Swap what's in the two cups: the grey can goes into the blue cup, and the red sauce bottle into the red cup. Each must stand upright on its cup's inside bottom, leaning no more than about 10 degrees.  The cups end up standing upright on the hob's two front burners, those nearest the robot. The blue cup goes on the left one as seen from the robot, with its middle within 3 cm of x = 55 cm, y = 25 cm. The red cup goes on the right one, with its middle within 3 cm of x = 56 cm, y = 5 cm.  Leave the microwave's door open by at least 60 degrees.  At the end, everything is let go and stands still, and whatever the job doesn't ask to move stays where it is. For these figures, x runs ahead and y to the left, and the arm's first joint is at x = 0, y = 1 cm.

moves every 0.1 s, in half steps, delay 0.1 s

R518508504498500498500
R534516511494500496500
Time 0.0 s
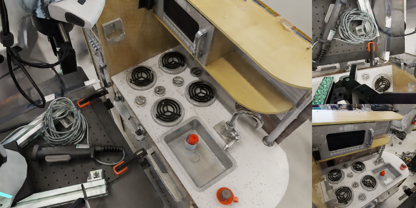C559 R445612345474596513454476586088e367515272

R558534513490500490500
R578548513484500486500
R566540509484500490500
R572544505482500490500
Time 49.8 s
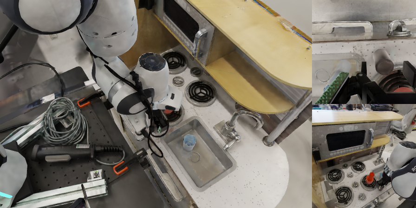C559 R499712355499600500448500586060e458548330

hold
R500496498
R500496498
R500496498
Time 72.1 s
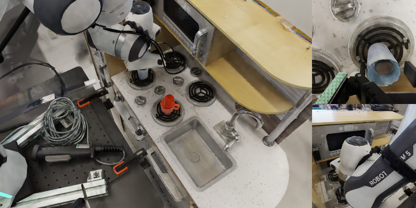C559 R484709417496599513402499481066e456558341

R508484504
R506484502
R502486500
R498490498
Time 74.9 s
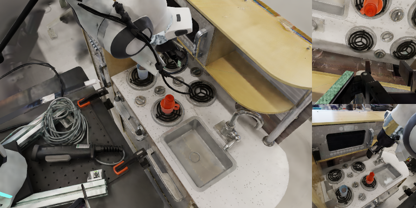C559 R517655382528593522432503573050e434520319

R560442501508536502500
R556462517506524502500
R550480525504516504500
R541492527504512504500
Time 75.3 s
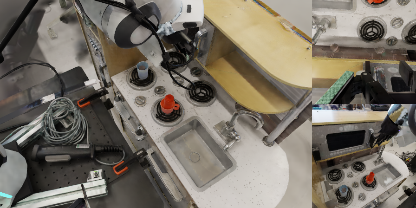C559 R524646381532593521441502581050e431518317

R538500527502510504500
R530506523502508504500
R528510525502508502500
R528510525502506502500
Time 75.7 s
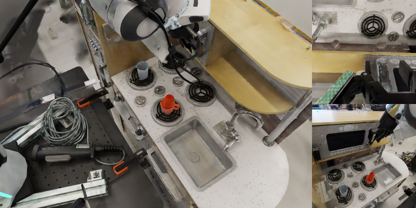C559 R526644383532593521442501582050e431518318

R530510527502506502500
R532508527502506504500
R528510525502506504500
R524510520502506504500
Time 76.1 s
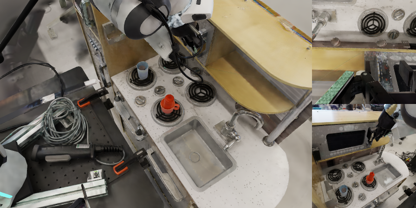C559 R528644384532593521443501582050e432519318

R518512518502506504500
R516512516502506504500
R514512516502506504500
R514512516502506502500
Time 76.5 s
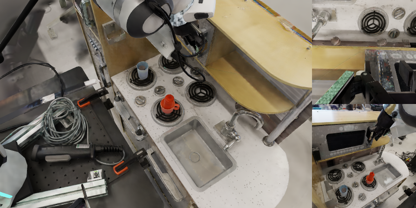C559 R529644384531593521443501582050e433519319

R512512516
R510510512
R506506506
R504500500
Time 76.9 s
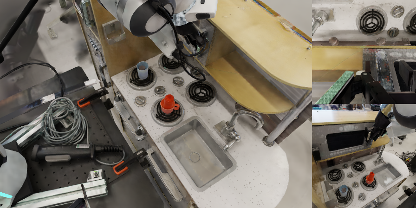C559 R531646387531593521444500583050e434521321

R502496496
R498496496
R496496496
R496496498
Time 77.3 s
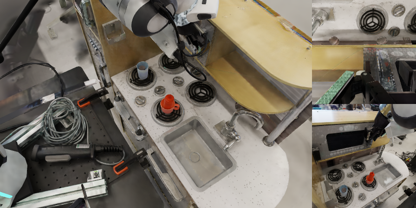C559 R531646387531593521445500583050e435521321

R496496498
R496496498
R496496496
R496496496
R496496496
R496498496
R496498496
R494500496
R494500496
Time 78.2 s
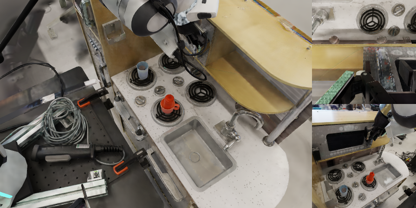C559 R531645387532593521445500583050e434521321

R496502498
hold
hold
hold
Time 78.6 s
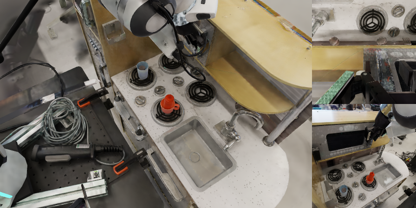C559 R531645386531593521445500583050e434521321

hold
R502500500500500500460
R502500500500500500460
R502500500500500500460
R502500500500500500463
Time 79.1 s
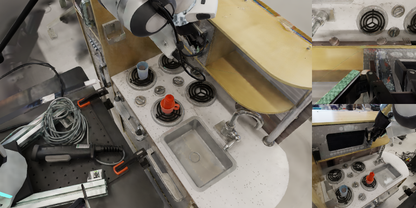C559 R531645386531593521445500583027e434521321

R502500500500500500473
R500500502500500500478
R500500502500500500478
R500500502500500500478
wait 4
R480500492500500502490
R462500483498502504490
R440500475496506508490
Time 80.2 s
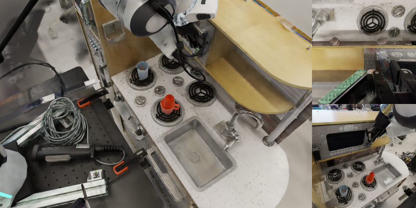C559 R530645386531593520445500584022e433520320

R425500467494508510490
R417500466492506512490
R417500468492506510490
R426500475494506510490
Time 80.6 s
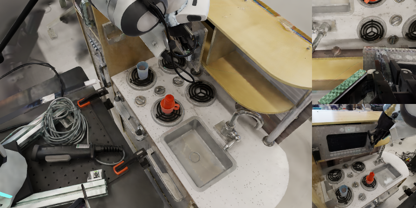C559 R522645382527595517448500586022e429517319

R436500479496506508490
R446500483496506506490
R454500487498506506490
R460500489498506504490
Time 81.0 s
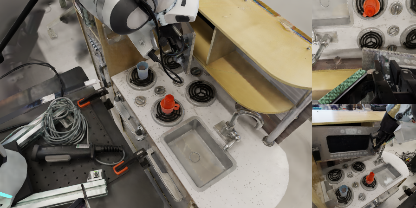C559 R515645380525596514450500587022e426515317

R464500489498504504490
R468500491498504504490
R474500492
R476500496498504504490
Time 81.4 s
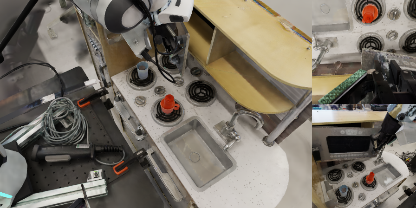C559 R511645379523597513452500587022e424514316

R478500500498506504490
R482500500498506504490
R486500502
R490500502
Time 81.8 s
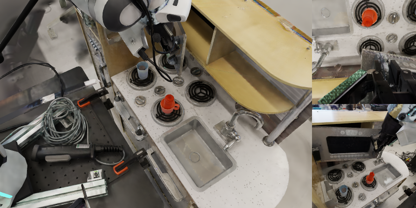C559 R510645379522597511452500588022e423514315

R492500502
R494500502
R494500502
R494500502
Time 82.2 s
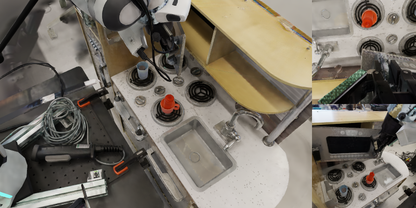C559 R509645379521597511453500588022e423514315

R496500502
R496500502
hold
hold
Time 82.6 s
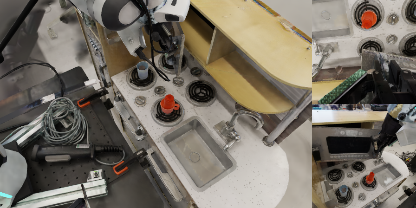C559 R509645379521597511454500589022e422514315

hold
hold
R500500502502500500523
R500500502502500500523
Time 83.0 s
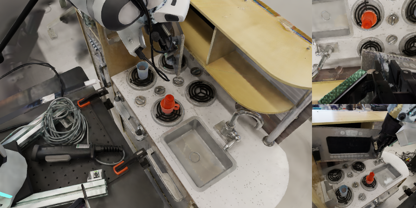C559 R509645379521597511454500589022e422514315

R500500502502500500523
R502500500500498500515
R504500496500498500506
R506500496
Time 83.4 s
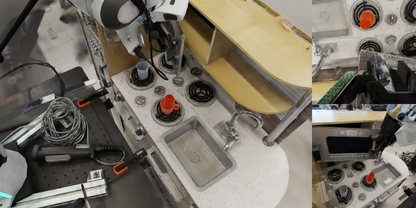C559 R508645380521597511454500589045e422514315

R506500496
R506500496
R506500496
R506500496
R504500498
hold
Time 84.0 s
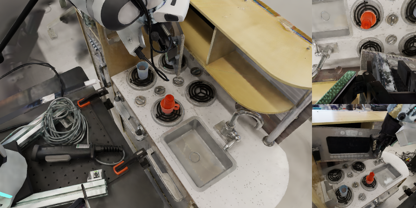C559 R509645379521597511454500589045e422514315

R502488502498498504500
R502474502496500508500
R494446496492500516500
R490422492488500522500
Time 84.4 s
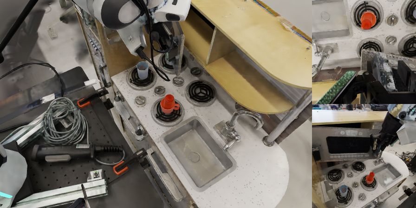C559 R508644379518598510454500589045e421513314

R496388496485500528500
R506366502483500530500
R532362517483500530460
R553370527485498528460
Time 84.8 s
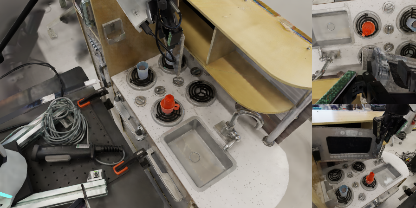C559 R508626378504600503453500588042e419512312

R577418537488496520460
R595464544492494514468
R605504548492494508478
R591550546492492506487
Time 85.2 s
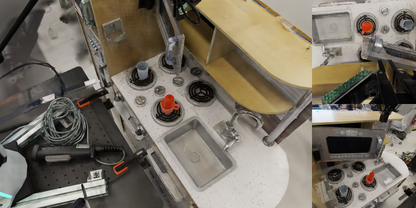C559 R517612383497600500450498587003e424514315

R573580541494490504500
R524588526494488504500
R486582514496488502500
R478554508498492500500
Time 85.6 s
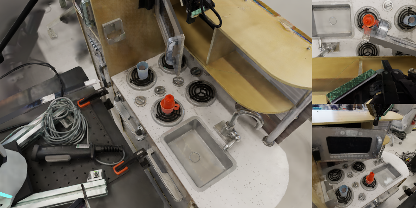C559 R523624387495600498445499583000e431519321

R452528497498490498500
R432510491498486498500
R428502487498484498500
R414496486498474496500
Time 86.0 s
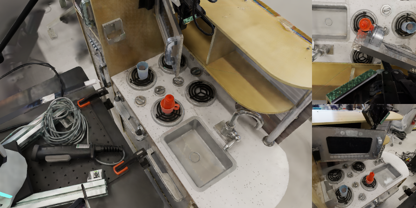C559 R517628388494600498440498580000e430519321

R406496486498464496500
R424498487498470494500
R420500488496466494500
R418500492496462494500
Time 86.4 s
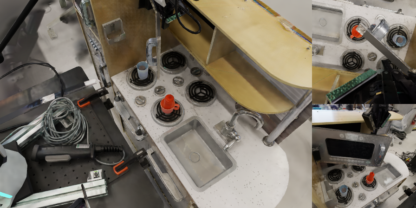C559 R504627389493600498428496569000e424515318

R436500493496468494500
R430500499496464492500
R426500505496460492500
R444502501496468492500
